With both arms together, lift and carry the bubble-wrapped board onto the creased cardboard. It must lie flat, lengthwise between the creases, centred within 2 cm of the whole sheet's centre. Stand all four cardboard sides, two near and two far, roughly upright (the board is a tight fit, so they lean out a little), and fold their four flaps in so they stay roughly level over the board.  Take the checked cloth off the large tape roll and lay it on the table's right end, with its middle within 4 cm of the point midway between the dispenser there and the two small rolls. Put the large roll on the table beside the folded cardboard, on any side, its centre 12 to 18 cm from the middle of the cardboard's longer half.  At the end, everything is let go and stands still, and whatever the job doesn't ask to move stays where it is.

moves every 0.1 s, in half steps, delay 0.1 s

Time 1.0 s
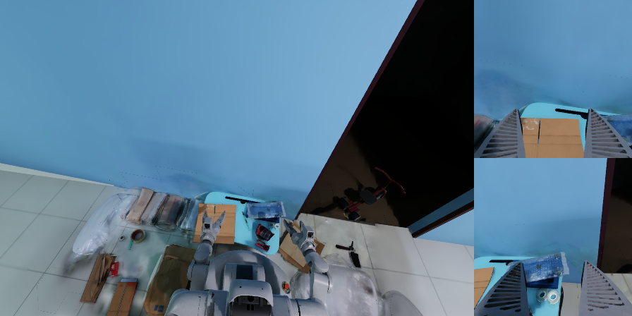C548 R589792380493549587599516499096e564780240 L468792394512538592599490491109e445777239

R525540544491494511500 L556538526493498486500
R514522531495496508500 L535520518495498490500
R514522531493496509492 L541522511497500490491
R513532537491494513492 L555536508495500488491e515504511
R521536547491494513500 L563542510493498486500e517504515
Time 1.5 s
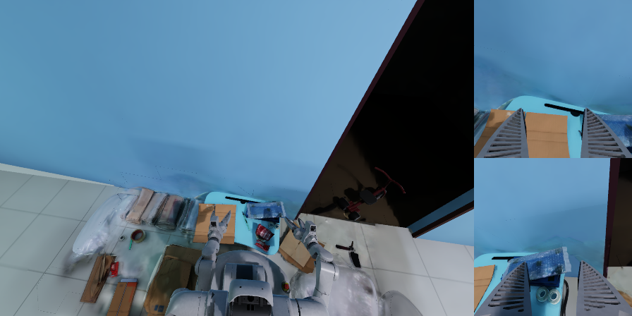C548 R592801388485554583597525502084e573782252 L479800398515541590598481493095e452779243

R514522533495496508500e545496539 L539524507495498490500
R512522531493496509492e547492537 L540524503497498490492
R518534537491494511492 L552532503495498488492
R521538545491494513500 L562542500493498486500e513502509
R512522533495496508500 L540526501495498490500e495504510
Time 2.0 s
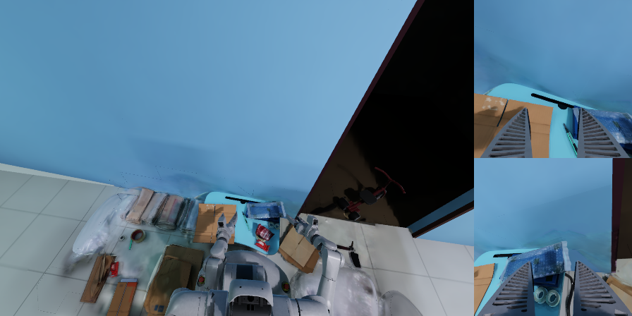C548 R595809395476558578594534503072e583781263 L491808399517544588596472495084e456780245

R508520536495496508492 L538528501497500492492
R505530542493494511492 L550536501495500488492
R511536547491494513500e552472555 L562544498493498484500
R512518535495496508500e544478535 L540526499495498490500e497504512
R520522535494498506492 L540528501495498490491e489506517
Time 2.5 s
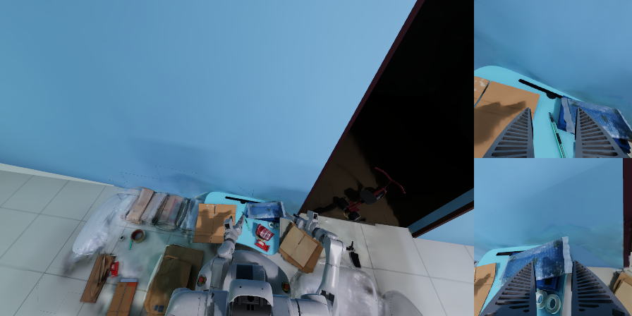C548 R597818405466561571589544505063e592777275 L504818398521547586592461498075e459780247

R507532540493496509492 L544536505495498490491
R507536548491494511500 L558546504495500486500
R510518535494496506500 L538528503497500490500
R510514535498498504500 L535526510497500490493e490506527
R498524534498498504500 L537528516497498490493e484508535
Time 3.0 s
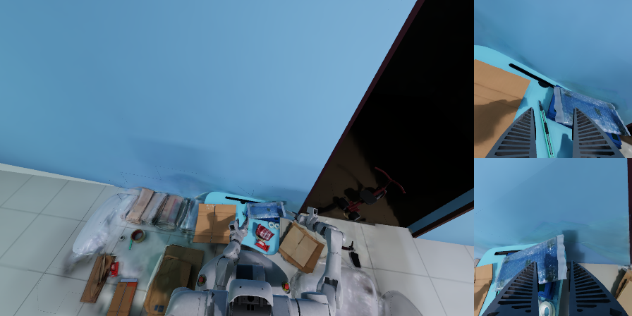C548 R598827412458563566586551505055e598771287 L515827398525548584588453500064e460781251

R500524532498500504500 L527532516496498494500
R500514528498500504500e510480531 L523524514498500494500
R500512524e510482525 L521518513498500494500
R509506519 L515512509e486504523
R503504516500500500496 L513508509500498494500e480504523
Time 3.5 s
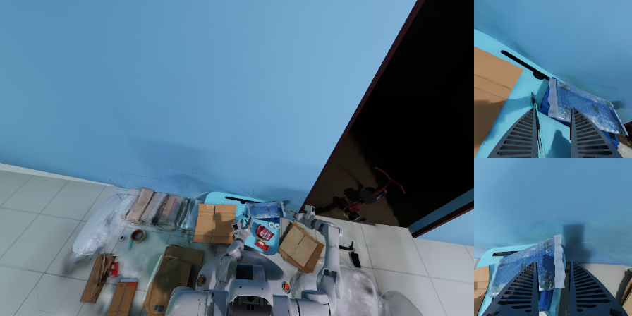C548 R597833418456563564584554505055e599768293 L521833401527549583586448502057e459782257

R497504512 L503510512
R499504512 L503508512
R499504510 L507506510500500498500
R495504510 L509506507
R495504510 L509504507500500496500e485502519
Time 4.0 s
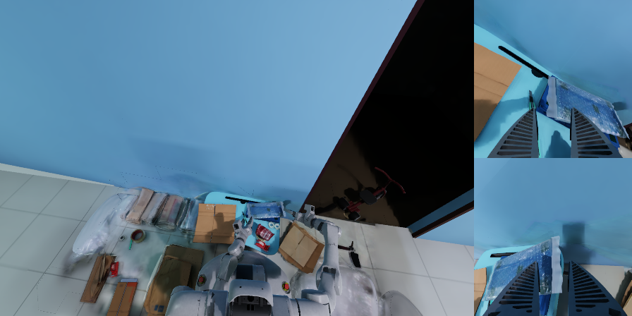C548 R597835420456564563584554504051e599766296 L523836403528549583585447503057e457782260

R495504510 L507504508e481502521
R497502508 L499504508
R496498506 L498502506
R498498504
R498498502
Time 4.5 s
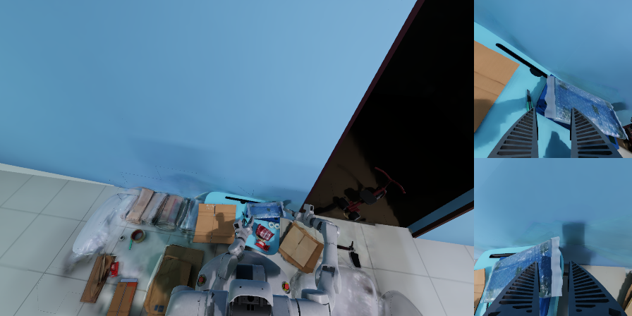C548 R596836421456563563584554505051e598766297 L524837404529549582584446503057e455783263

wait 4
R493504509 L505506508
R489512515 L509510515498500498500
R484520523 L516514527
R478524530 L518518537
R478520528 L518514535
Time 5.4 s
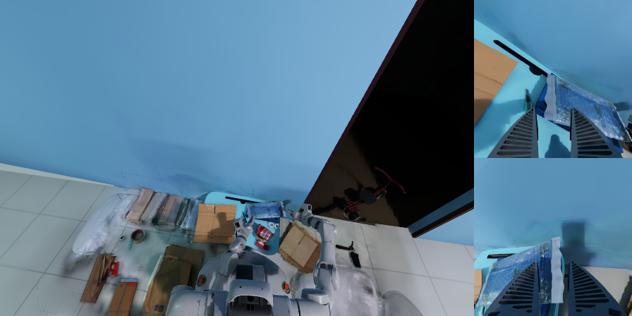C548 R594839424456564563584554505051e596765300 L526840407529550582584445504057e456783267

R481514521 L514508531e499498542
R487502513 L511498519e492498531
R488494505 L507492512
R494484500 L502482506
R496478496 L504474502
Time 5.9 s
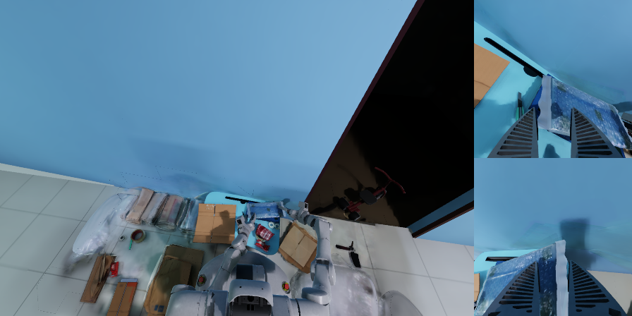C548 R590839428456563564584553506051e593764304 L529841412529549582583445504057e456782274

R496480494 L508470499
R495482492 L510474497
R501494492498500502492 L506490496500500500487e490500507
R505508492498500502492 L502502496500500500487e486500507
R514522495498500500480 L486516501500500502477
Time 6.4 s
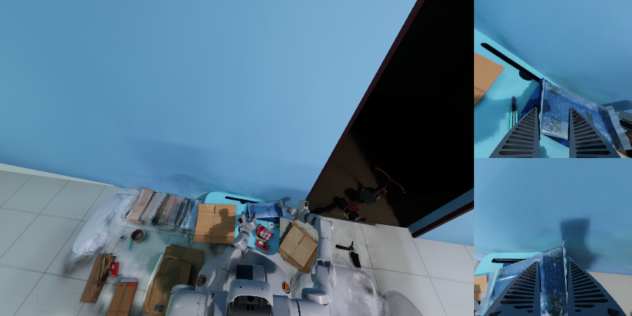C548 R589835428455563564584554506044e594765303 L530836412529549582583445504047e456782274

R518522501500500500485 L482524499500500500485
R518520501500502500478 L484522499500500500477
R514516501500502500486 L488518497500500500486
R508508499500500500482 L494508498500500500482
R504500500500500500491 L496502498500500500491
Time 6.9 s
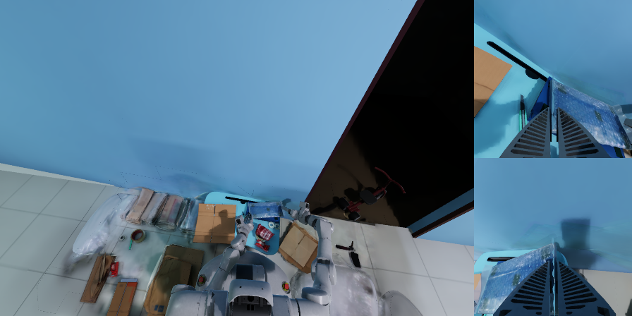C548 R591840428455563563584555505006e594764304 L527840412528549582584445504007e454782275

R504478500 L500480500
R504462500 L500462500
R506464498 L500462498
R506472496 L500470496
R506486496 L500484496
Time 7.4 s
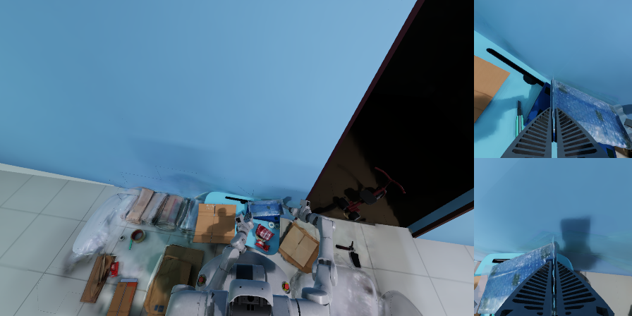C548 R591833428454562564584555506004e595763304 L527834412528549583583445504005e453783274

R508498495 L502496498
R508504495 L500504496
R506504496 L500504498
R506504496 L500504498
R506504496
R506502498
R504502498
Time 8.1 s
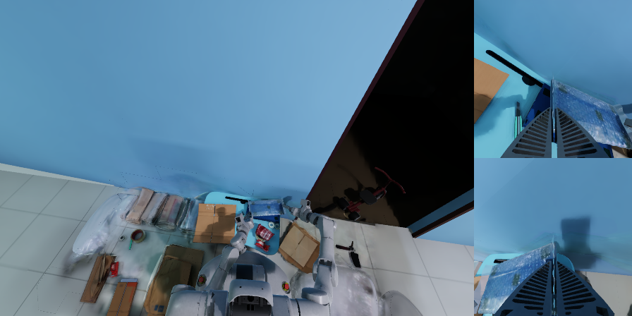C548 R591832428454562563583555506004e595764303 L527832412528549582584445504005e453783274

R504500500
R504500500
R488492495 L484490497
R469482492 L468480494
R445480484 L445480490500502500496
R432482478500502500497 L433484484
R426486475 L427482483500504502496
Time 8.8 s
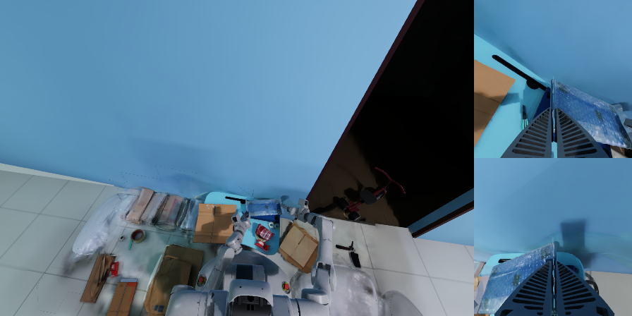C548 R584827426455562564584555505004e593767299 L520829411530549582583444504005e449783271

R451494483 L453488487
R449498483500502502497 L451494487
R441496480 L441494484
R422496475e460526467 L425496483500502502496
R445498482498502500497e480516473 L449498487
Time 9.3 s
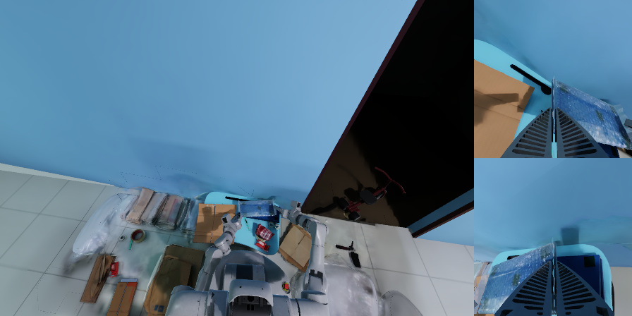C548 R570825422456562565583555504004e583774293 L505826407531549582583444502004e439781265

R449502479 L451498485
R438502478 L441496484500504500497
R422500475500502500497 L427500481
R445502482 L449502485e478490477
R445502482e476512470 L449504485500502502497e480490477
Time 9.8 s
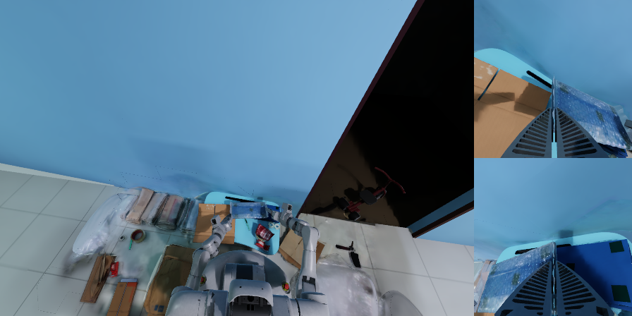C548 R556824417458563565584554502004e574778287 L490825404532549581583444501004e430779259

R437504480500502502497e474512466 L441502484500504500497
R428504477500504500497 L431502483
R449502483 L453504485
R445502486e480508471 L451506485498504502497
R437506482500502500497e480508465 L441504484
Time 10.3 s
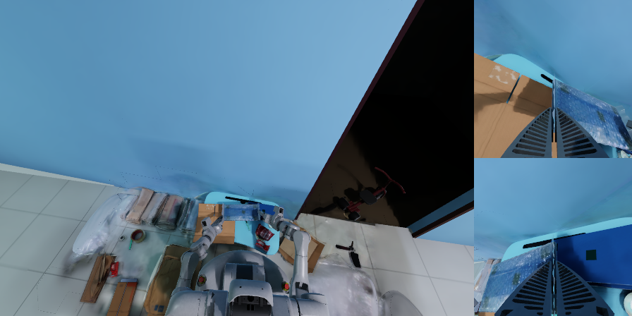C548 R541825412459563566584554500004e566780280 L476826401533549580583445500004e423775253

R428506479 L431508481
R451504483500502502497 L453510485
R449506483500504502497 L453512485500504502497
R439510482 L443512484
R424510479e471502462 L429516483
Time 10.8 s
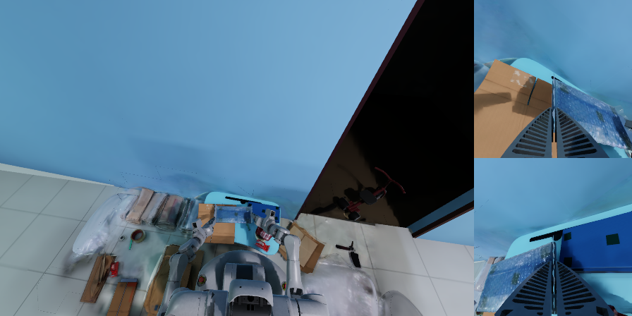C548 R527827408460563566584554499004e560781273 L462827398535550580584445498004e416770249

R449506485e488502471 L453510487500502500497
R451510485500504502497 L453514487
R441516482 L443518488500504498497
R428520479 L431524485
R451514485 L453516489e490490495
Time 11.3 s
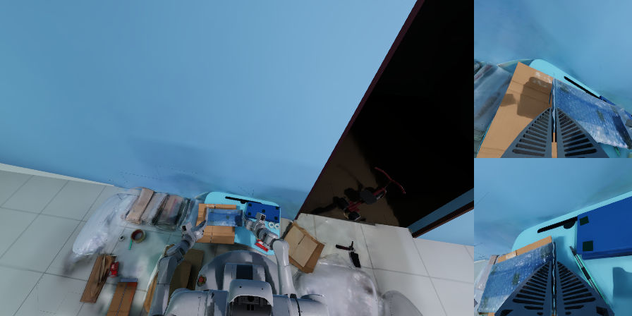C548 R513830403461563567584554497004e553781266 L447831394537550579583445496004e409765247

R457522487500502500497 L461522489e494494496
R459530489 L463530490
R457530489 L461532491
R463522490 L467522492
R469516492 L472518494
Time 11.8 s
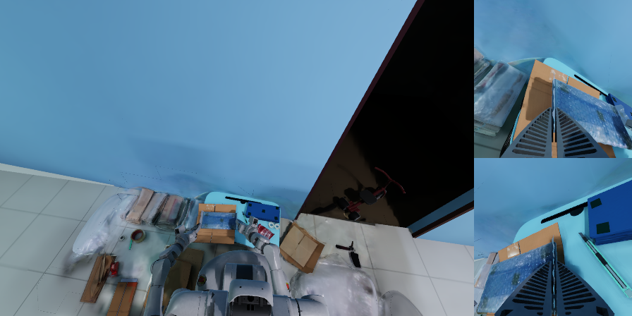C548 R503836400462564567584554497004e549781262 L437837391537550578583445496004e407763246

R480510495 L482510497
R484510497 L488510499
R486510499 L488510501
R486510497 L490512501
R488508499 L492508501
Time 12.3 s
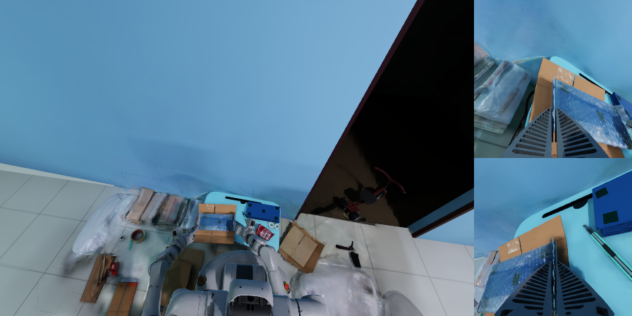C548 R499840399462563567584554497004e548780261 L433841390537550578583444496004e406762246

R490508499 L492506503
R490508499 L494506502
R490508499 L494508502
R490506501 L494506502
R492502501 L496500502
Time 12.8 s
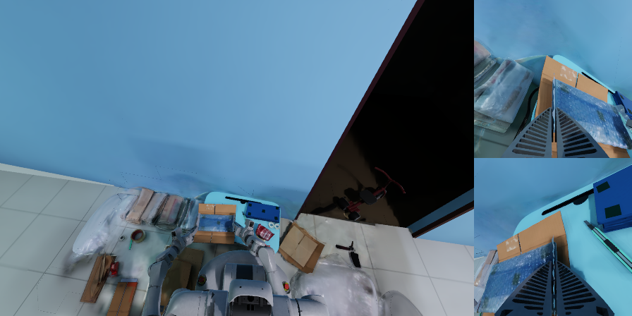C548 R497842399462564567584554497004e548780260 L431844390537550578583444496004e406762247

R494498500 L498498504
R496496502 L500496504
R496496502 L500496504
R496496502 L500496504
R496498500 L500498504
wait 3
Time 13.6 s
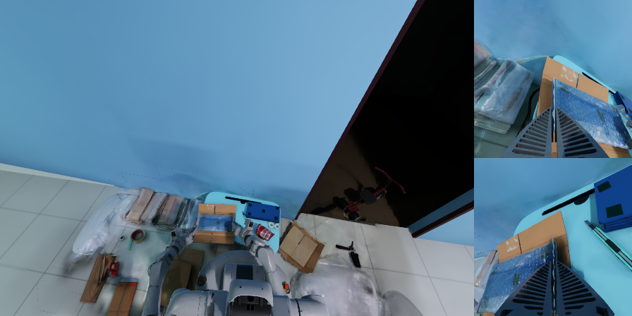C548 R497842399462563568584554497004e548780260 L431844390537550579583445496004e406762247

hold
R498506498 L500504500
R498512500 L500510500
R498518500 L500516500498502500497
R498520500498500502497 L500520500
R498516502500500502509 L500516500500500500509
R500510504 L502510502
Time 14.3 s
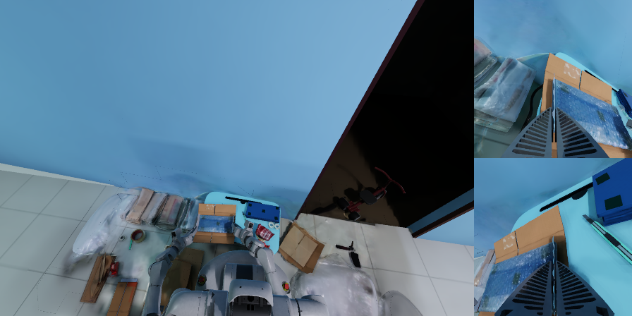C548 R496846398461563567583555496004e548780260 L430847390537551578584445496004e405762249

R502504504500500500514 L504506502500500500514
R500500504500500500507 L502504500500500500507
R508498503500500500508 L492502499500500500508
R516498503 L484502499
R528494502500500500507 L472500500498500500507
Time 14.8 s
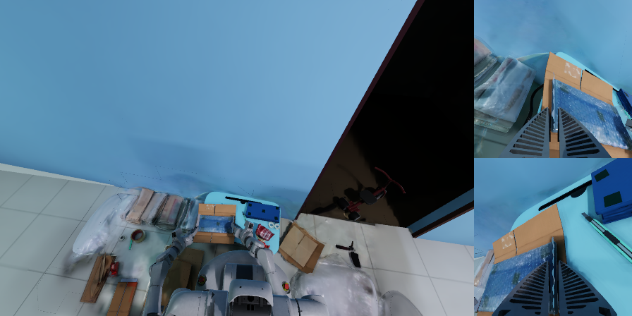C548 R496848398461563567583555496013e548780260 L430848390537550578584445495013e406763249

R534494500500500498505 L468496500498500500505
R532474498 L472474500
R526454496 L480454497
R518450497 L490454497
R510458497 L495464492
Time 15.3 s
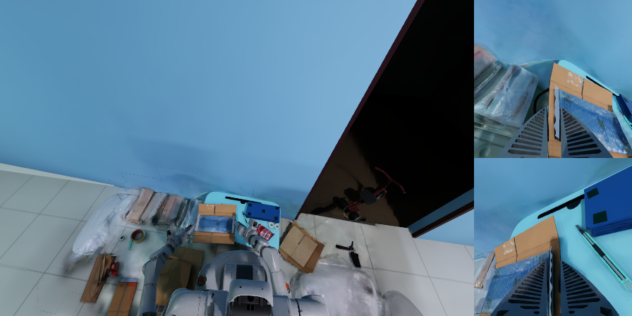C548 R503840399462563568584555496019e550781260 L423841391537550578584445495019e403760249

R504478498 L499482492
R502492498 L502498494
R504500498 L502506494
R504502498 L500504496
R504502498 L500504496
R504502498 L502504496
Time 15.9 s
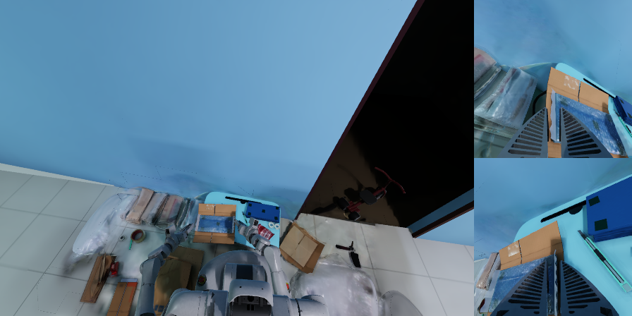C548 R504836399462563568584555496019e550781260 L423837391537550578584446495019e402758248

L500504496
hold
hold
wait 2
R487496487498496500500 L511496515498502502500
R472492476494494498500 L522492531494504506500
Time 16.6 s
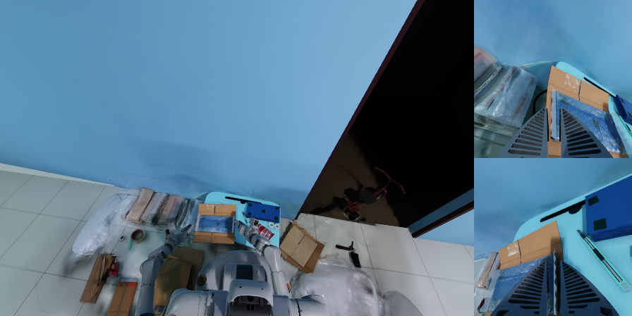C548 R504836398462564567584555496019e549781260 L423838391537551577584446496019e401758249

R455490463490490495500 L536484552493506511500
R443486456490488495500 L540482563491508513500
R439480458490488497500 L545478569491510513500
R462484478496494498500 L525480546497506508500
R460486479496492498495e497498508 L523484547496506506496
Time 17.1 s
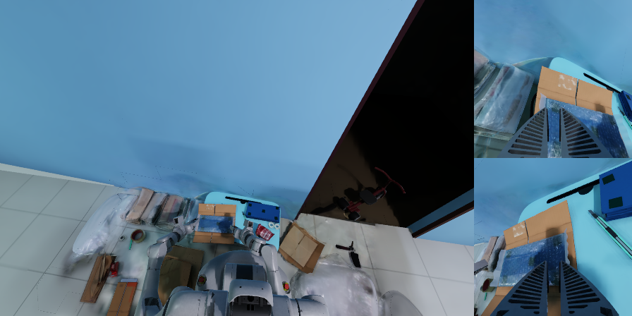C548 R495836389460571558586551497019e545779260 L431837401536560571588452496019e400760261

R454490467492490495495e495498512 L534494554491508511500
R447490459489488493500 L541484569491510513500
R464492476494492496500 L524480553497506508500
R458492475494492498500 L522484553495504508500
R449496463492490497500e485494511 L532496556491506511500
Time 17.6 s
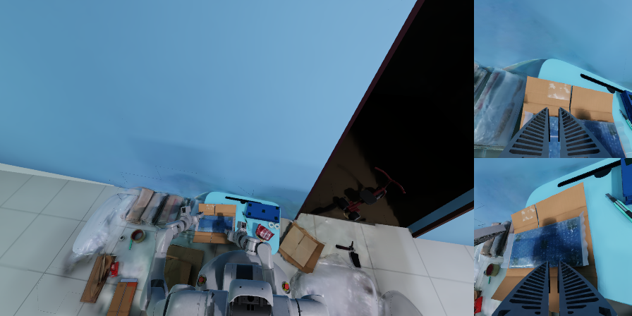C548 R485834381458576550588548500014e541778262 L439834412536567565591459493015e402760278

R437492456490488497500e481492513 L543486571491508511500
R466496476494492496500 L524484555497506508500
R462496474494492496495 L524486555497506508495e511470575
R451500463492490495495 L532500556491506511495e518460595
R437498456490488495500e475486516 L533490572491506513500
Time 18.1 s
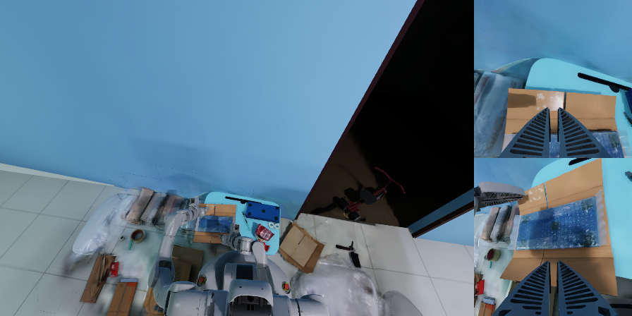C548 R474835370458581540590544504009e536776264 L449837424533576555594466490012e406756299

R458496475492492499500e489494515 L520482557497504508500
R471504484494494498500 L521490551496504506500
R468508478494494496500 L523506545495506508500
R462508474494494496500 L529500546494506506500
R466508474494494498500 L523496545496504504500
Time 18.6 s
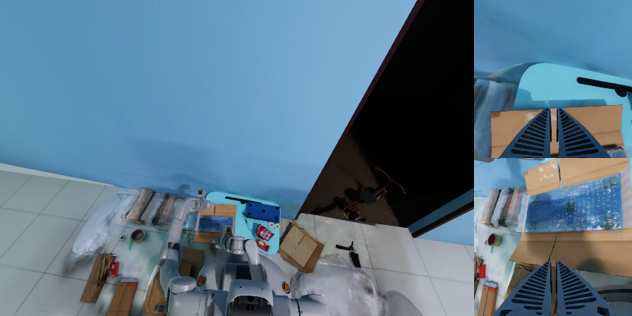C548 R465836363458585531591542507007e530772265 L455838434529583548596473487010e413748318

R475508480496496498500 L518496537498502504500
R481506485 L512492529e512468531
R485506489498498498500 L512496523e508470526
R487508491 L496498524502500504500
R487506493 L497500520
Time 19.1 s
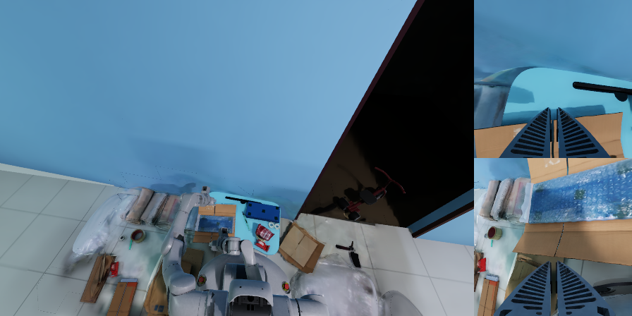C548 R460838359459587528591541508007e526770265 L459839440528585545596476486010e418741328

R490506495498498500500 L505500518
R492508495 L507502516500500500500
R492506497e508506505 L507502516
R490502499e510506505 L507500516
R498504502 L505498512500500502500
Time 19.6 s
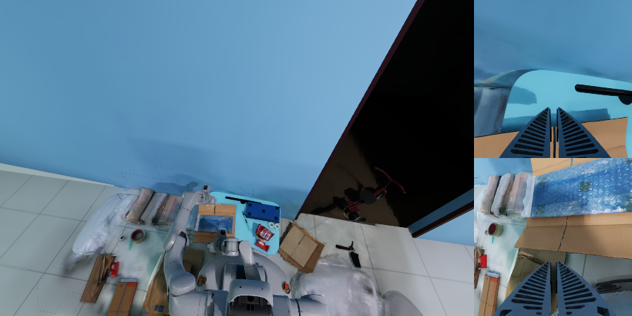C548 R458840356458587526591541509007e526770265 L460841442527585545596476486010e421738331

R498500504 L503498508e505488510
R498498504 L502496506
R496498504 L495494508
R496496504 L495496508
R498498504 L496496506
